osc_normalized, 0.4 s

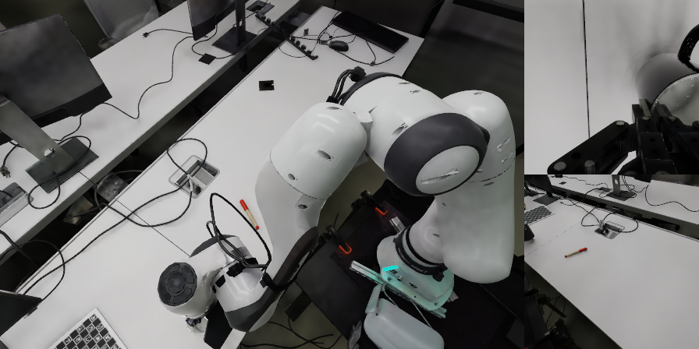R 289 510 117, 0 0 -100, -23 97 0, 6. Camera 138 455 929, 39 -35 -85, -67 -74 0

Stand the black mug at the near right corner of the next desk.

[0.001, 0.000, 0.000, 0.000, 0.000, 0.000, 1.00]
